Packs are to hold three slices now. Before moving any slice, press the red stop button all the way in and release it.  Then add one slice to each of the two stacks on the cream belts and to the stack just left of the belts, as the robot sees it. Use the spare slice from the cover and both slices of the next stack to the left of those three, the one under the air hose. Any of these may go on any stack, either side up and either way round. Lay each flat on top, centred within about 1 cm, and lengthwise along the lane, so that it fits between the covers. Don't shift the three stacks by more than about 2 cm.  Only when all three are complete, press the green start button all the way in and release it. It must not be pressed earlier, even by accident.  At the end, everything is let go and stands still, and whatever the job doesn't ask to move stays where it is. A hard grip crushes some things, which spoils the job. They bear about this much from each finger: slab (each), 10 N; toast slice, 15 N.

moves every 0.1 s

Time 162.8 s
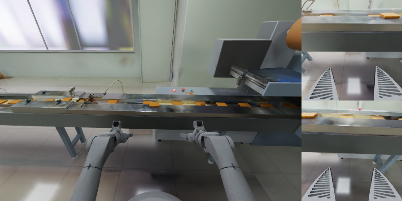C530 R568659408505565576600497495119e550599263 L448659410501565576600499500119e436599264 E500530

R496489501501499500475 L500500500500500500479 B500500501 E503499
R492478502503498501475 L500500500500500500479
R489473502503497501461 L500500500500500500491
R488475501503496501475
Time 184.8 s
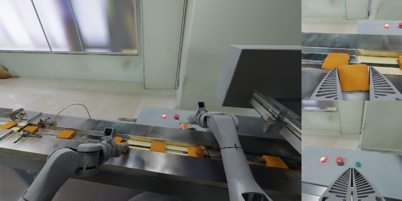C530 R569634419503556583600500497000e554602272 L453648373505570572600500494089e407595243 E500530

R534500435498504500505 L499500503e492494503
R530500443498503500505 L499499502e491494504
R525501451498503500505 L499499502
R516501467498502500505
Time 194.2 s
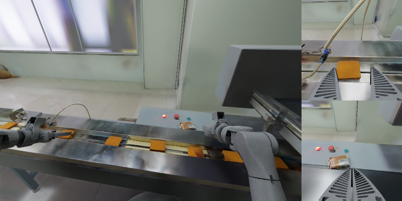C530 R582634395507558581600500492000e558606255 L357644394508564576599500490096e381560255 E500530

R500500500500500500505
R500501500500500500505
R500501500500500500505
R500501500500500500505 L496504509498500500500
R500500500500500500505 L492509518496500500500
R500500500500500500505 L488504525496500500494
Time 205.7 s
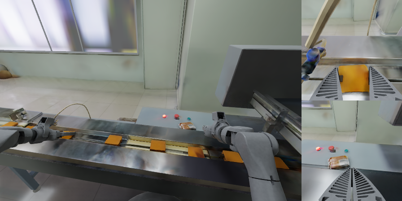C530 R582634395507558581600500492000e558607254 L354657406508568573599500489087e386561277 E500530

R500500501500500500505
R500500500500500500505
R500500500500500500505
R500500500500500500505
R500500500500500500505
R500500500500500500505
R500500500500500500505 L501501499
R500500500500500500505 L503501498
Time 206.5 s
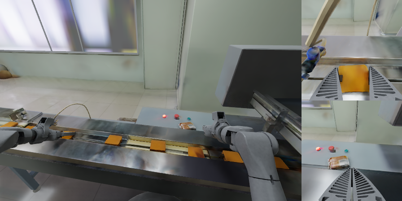C530 R582634395507558581600500492000e558606254 L355657406508567574599500489087e386562276 E500530

R500500500500500500505 L504501497
R500500500500500500505 L504500495
R500500500500500500505 L503499495
R500500500500500500505 L504495495
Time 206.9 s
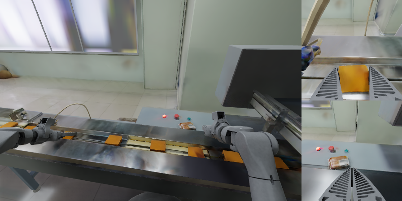C530 R582634395507558581600500492000e558606254 L357656405509567574599499489087e385562273 E500530

R500501500500500500505 L505490496
R500501500500500500505 L507484496
R500501500500500500505 L509478496
R500500500500500500505 L509479496
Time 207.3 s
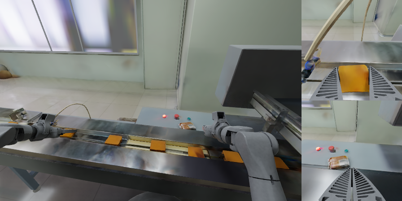C530 R582634395507558581600500492000e558606254 L360648405508567574599499489087e383561268 E500530

R500500500500500500505 L509484496
R500500500500500500505 L505490497
R500500500500500500505 L502495498
R500500500500500500505 L500498499
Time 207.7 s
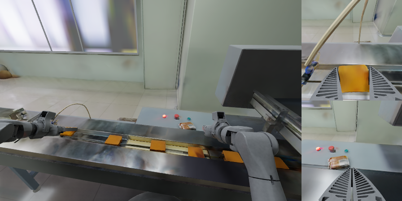C530 R582634395507558581600500492000e558606254 L363645404508567573599499489087e382560265 E500530

R500500500500500500505
R500500500500500500505 L499499499
R500500500500500500505 L498498500
R500500500500500500505 L498499500
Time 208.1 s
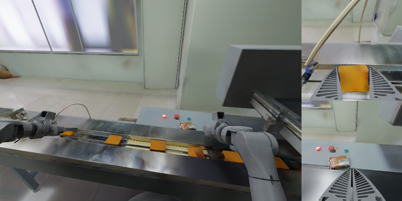C530 R582634395507558581600500492000e558606254 L363645404508568573599500489087e382560264 E500530

R500500500500500500505
R500500500500500500505
R500500501500500500505
R500500501500500500505
R500500500500500500505
R500500500500500500505
R500500501500500500505
R500500500500500500505 L514500497
R500500500500500500505 L528499494499501500500
R500500501500500500505 L548503487499503500500
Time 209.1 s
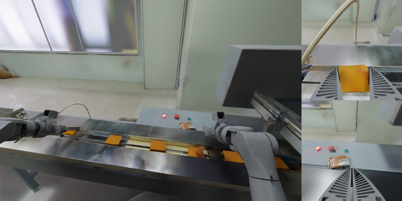C530 R582634395507558581600500492000e558606254 L369642403508567574599500489087e382561261 E500530

R500500501500500500505 L559504484499503500500
R500500500500500500505 L568507481498503500500
R500499501500500500505 L570506481498503499500
R500500501500500500505 L571504482499503499500
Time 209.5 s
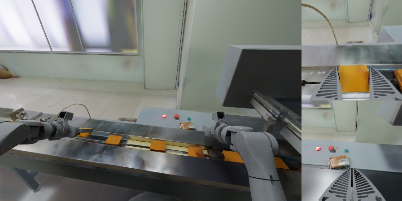C530 R582634395507558581600500492000e558606254 L394642398510568573599501486087e384567254 E500530

R500500500500500500505 L570504482499503499500
R500500500500500500505 L570502483
R500500500500500500505 L570502484
R500500500500500500505 L571502484500502499500
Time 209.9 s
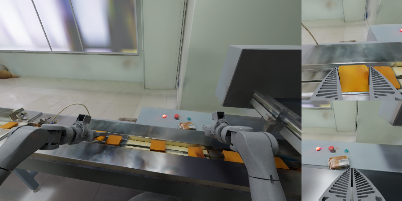C530 R582634395507558581600500492000e558606255 L421643391511568572599501483087e390577251 E500530

R500500500500500500505 L570500485
R500500500500500500505 L569499486
R500500500500500500505 L570498487
R500500500500500500505 L570497488e527524511
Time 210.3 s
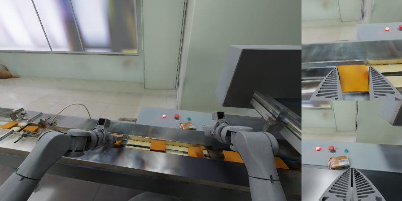C530 R582634395507558581600500492000e558606255 L448644384512569572598501482087e400589253 E500530

R500500500500500500505 L570496488e526520514
R500500500500500500505 L565495490
R500500500500500500505 L567495491
R500501500500500500505 L567497490
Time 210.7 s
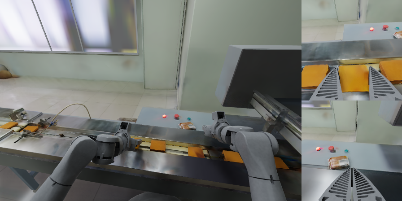C530 R582634395507558581600500492000e558606255 L476644378513569572598501482086e414597257 E500530

R500501500500500500505 L565496490
R500501500500500500505 L557496491
R500501499500500500505 L550498493
R500501499500500500505 L534499496
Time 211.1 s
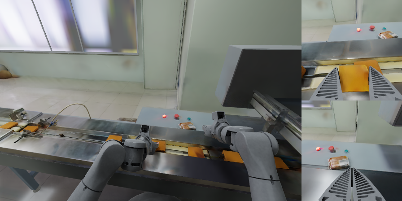C530 R582634395507558581600500492000e558606254 L498644374513569572598501481086e429603260 E500530

R500501500500500500505 L522498499e527507497
R500500500500500500505 L508498502e519505495
R500500500500500500505 L506503497
R500500500500500500505 L500503499
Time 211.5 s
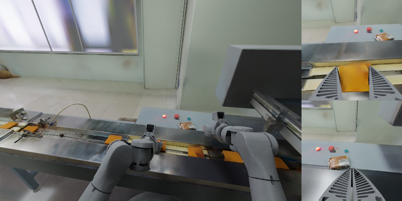C530 R582634395507558581600500492000e558607254 L502643374513568572598500482086e435605260 E500530

R500500500500500500505 L498503499
R500500500500500500505 L498502500
R500500500500500500505 L498502500
R500500500500500500505 L499502500
R500500500500500500505
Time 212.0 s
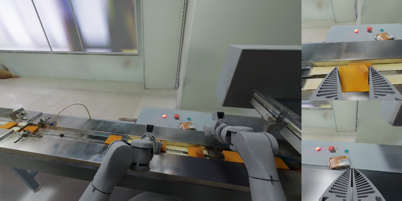C530 R582634395507558581600500492000e558607254 L502643374513568572598500482086e435605259 E500530

R500500500500500500505
R500500500500500500505
R500500500500500500505
R500500500500500500505 B501495500
R500501500500500500505 B501490500
R500501500500500500505 B501485500
R500500500500500500505 B501481500
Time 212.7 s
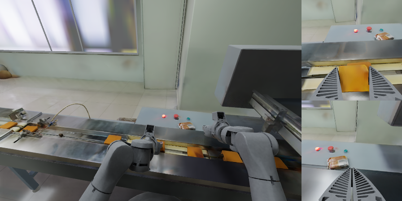C530 R583634395507558581600500492000e558607254 L502643374513568572598500482086e435605259 E500530

R500500500499500500505 B501479500
R500500500499500500505 B501479500
R500500500500500500505 B501479500
R500500500500500500505 B501479500
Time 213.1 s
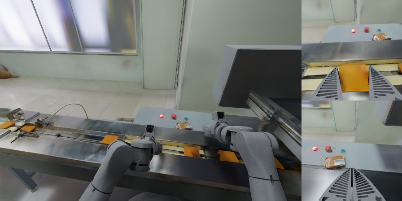C530 R589632395507558581600500492000e564604255 L508641374513568572598500482086e441603260 E500530

R500500500500500500505 B501479500
R500500500500500500505 B501478500
R500500500500500500505 B501478500
R500500500500500500505 B501478500
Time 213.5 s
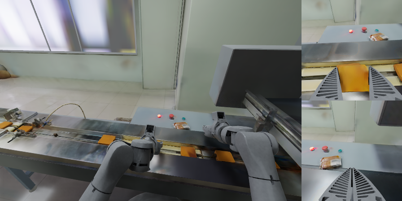C530 R582632395507558581600500491000e557605254 L501642374513568572598500482086e434603260 E500530

R500500500500500500505 B501478500
R500500500500500500505 B501479500
R500500500500500500505 B501479500
R500500500500500500505 B501479500
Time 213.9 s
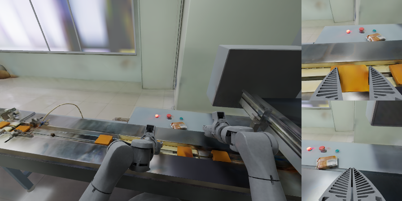C530 R582633395507558581600500491000e557606254 L501642374513568572598500482086e434604259 E500530

R500500500500500500505 B501479500
R500500500500500500505 B501478500
R500501500500500500505 B501478500
R500501500500500500505 B501478500
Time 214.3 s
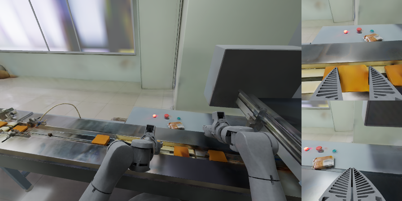C530 R584631397506558581600500493000e560604257 L503640375512568572599500483086e437602260 E500530

R500500500500500500505 B501478500
R500500500500500500505 B501478500
R500501500500500500505 B501479500
R500501500500500500505 B501479500
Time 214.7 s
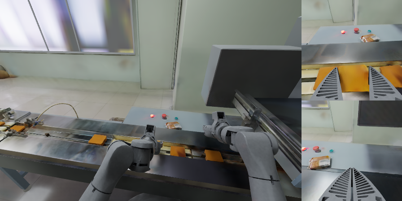C530 R587637394506558581600500492000e563610253 L506646372512568572599500483086e441608257 E500530

R500500500500500500505 B501479500
R500500500500500500505 B501484500
R500500500500500500505 B502488500
R500500500500500500505 B502493500
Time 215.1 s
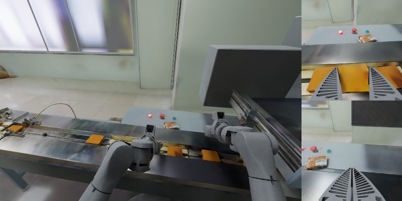C530 R581633394506558581600500493000e558606253 L501643372512568572599500483086e435604256 E500530

R500500500500500500505
R500500500500500500505
R500500500500500500505
R500500500500500500505
R500500500500500500505 L514500498
R500500500500500500505 L529500497
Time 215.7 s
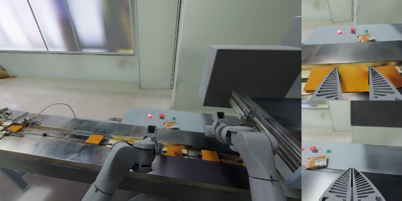C530 R581633394506558581600500493000e558606253 L504643371512568572599500483086e438605257 E500530

R500500500500500500505 L548499496e544503502
R500500500500500500505 L557497497500499499500e554502502
R500500501500500500505 L559499492
R500500501500500500505 L547500495
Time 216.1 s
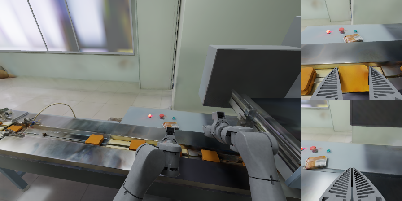C530 R581633394506558581600500493000e558606253 L524644368512569572599500484086e454605257 E500530

R500500500500500500505 L529504500
R500500500500500500505 L517509501e519498494
R500500501500500500505 L507512501e514500489
R500500501500500500505 L508515496
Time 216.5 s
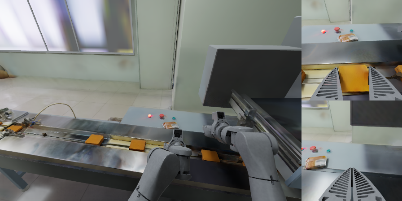C530 R581633394506558581600500493000e558606253 L531647369512568572599500484086e460604256 E500530

R500500500500500500505 L503509498499499500514
R500499501500500500505 L501503499500500500514
R500499501500500500505 L501500499500500500509
R500499500500500500505
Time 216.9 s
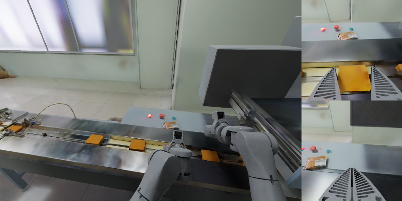C530 R581633394506558581600500493000e558606253 L531649368512569572599499485099e460604255 E500530

R500500500500500500505
R500501500500500500505
R500501500500500500505
R500501500500500500505
R500500500500500500505
R500500500500500500505
R500500500500500500505
R486503506500498500505 L497488499
R472506512501496500505 L495475498
R455507522502494500505 L477477500501500500500
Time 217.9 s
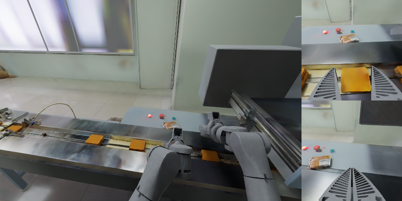C530 R573635397503558582600500497000e556606254 L528643368511568573599500485099e461604255 E500530

R446509527502493500505 L461484502502500499500
R445509537502493501505 L448492503e472506483
R450509544502493501505 L446495502502500500500e469504482
R461507556502495500505 L448497501
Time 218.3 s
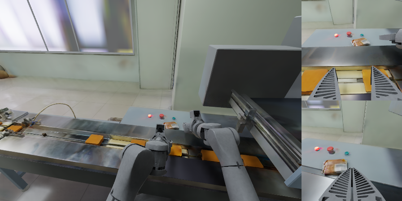C530 R553641411494556582600501506000e552603262 L508639370511566575599500486099e451606250 E500530

R471505564502497499505 L452498501502500500500
R481502569502499500505 L468498500
R488501570501499500505 L480500499
R492499559501500500505 L493500499
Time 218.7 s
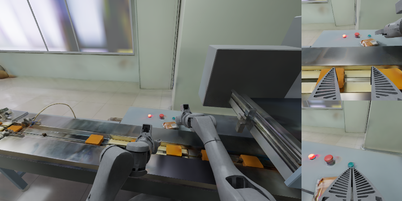C530 R546646435493556582600501508000e549595282 L496638371510564576599500487099e442606246 E500530

R493498549502500500505
R495505532501500500505 L502501499
R498510520501500500505 Le493499502
R500513511501500500505 Le492499502
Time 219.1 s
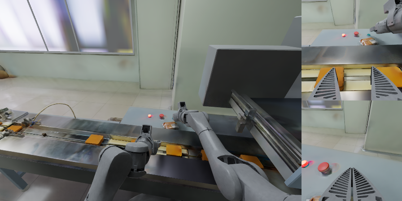C530 R545650446493556583600500508000e548588293 L496638370511565575599499486099e441606247 E500530

R500513507501500500505 L498498502
R500506505500500500505 L500499502
R500500503500500500505
R500497502501500500505
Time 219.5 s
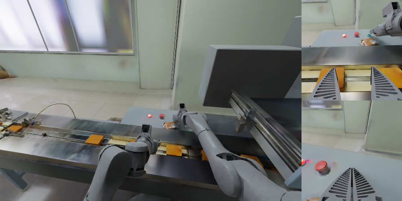C530 R545652448493555583600500508000e548587294 L496638371511565576599500486099e440606247 E500530

R500498501500500500505
R500499501500500500505
R500500500500500500505
R500500500500500500505
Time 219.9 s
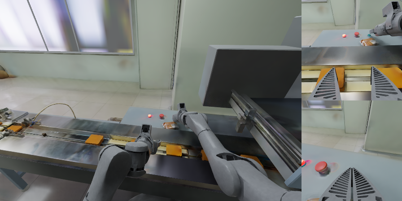C530 R545652448493555583600500508000e548587294 L496638371511565576599500486099e440606247 E500530

R500502500500500500505
R500504500500501500505
R499503501500501500505
R499502501500500500505
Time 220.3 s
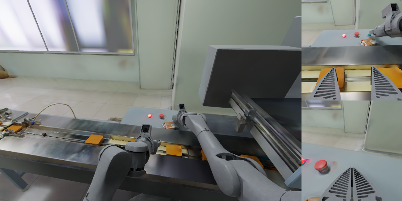C530 R544654447493556583600500508000e547587294 L496638371511565576599500486099e440606247 E500530

R500502502501500500505
R500502502501500500505
R501501501500500500505
R501500501500500500505
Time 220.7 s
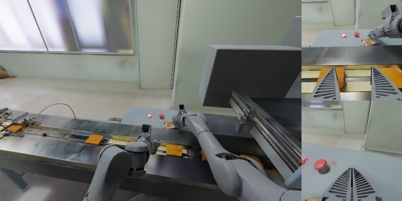C530 R544655448493555583600500508000e547587295 L496638371511565576599500486099e440606247 E500530

R501501501500500500505
R501502501500500500505
R501501501501500500505
R501501501501500500505
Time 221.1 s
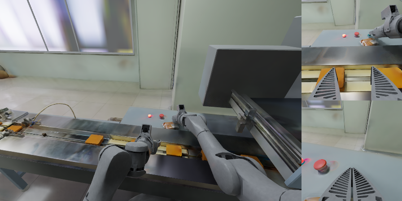C530 R544655448493555583600500508000e547586295 L496638371511565576599500486099e440606247 E500530

R501503500500500500505
R501505499500500500505
R501504500500500500505
R501504500500500500505
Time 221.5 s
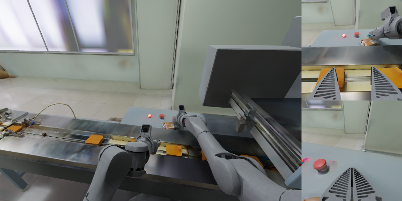C530 R544656448493555584600500508000e547586295 L496638371511565576599500486099e440606247 E500530

R500500500500500500505
R500500500500500500505
R500501500500500500505
R500502499500500500505
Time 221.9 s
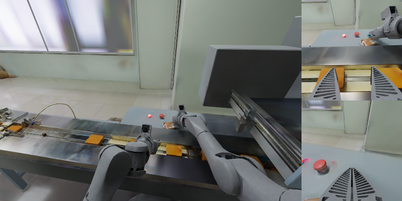C530 R544655448493554584600500508000e547586295 L496638371511565576599500486099e440606247 E500530

R500502499500500500505
R500502499500500500505
R500502499500500500505
R501490498500500500506
R501479496499500500506
R501472490499500500510
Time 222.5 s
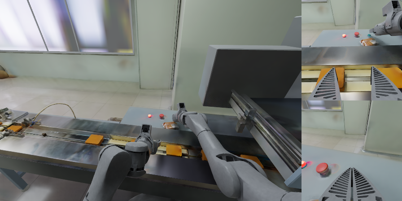C530 R544649448493554584600500508003e548588293 L496638371511565576599500486099e440606247 E500530

R502472484499500500510
R503476473500500500529
R504479464500500499525
R504486461499500499540
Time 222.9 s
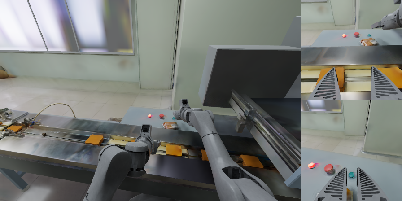C530 R545638438493553584600501508037e548594284 L496638371511565576599500486099e440606247 E500530

R503488464498500500530
R502493474499500500517
R501496482
R501500490
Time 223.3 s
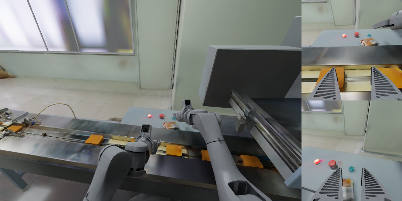C530 R546634429493554584600501507059e548598277 L496638371511565576599500486099e440606247 E500530

R501502496
R500502499
R500502499
R500502499
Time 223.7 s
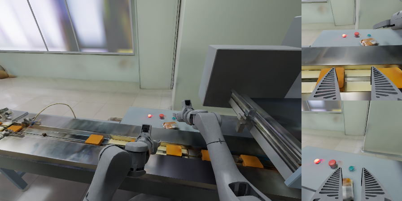C530 R546634428493554584600501507059e548598277 L496638371511565576599500486099e440606247 E500530

hold
hold
hold
hold
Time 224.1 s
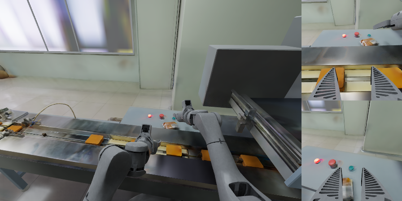C530 R546634428493554584600501507059e549598277 L496638371511565576599499486099e440606247 E500530

hold
hold
hold
hold
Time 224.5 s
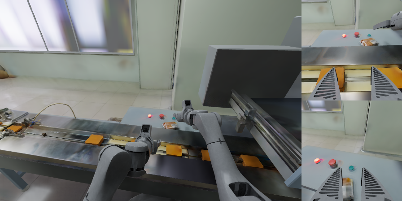C530 R546634428493554584600501508059e549598277 L496638371511565576599499486099e440606247 E500530

done
